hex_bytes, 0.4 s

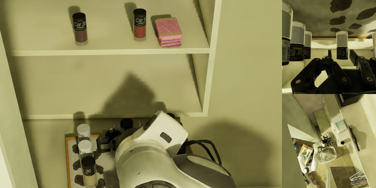R -30 626 660, -14 42 89, -99 1 -16, 47. Camera 1504, -1 63 77, 100 1 0

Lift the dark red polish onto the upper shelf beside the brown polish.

8027FF7F68057FF7F1EBD
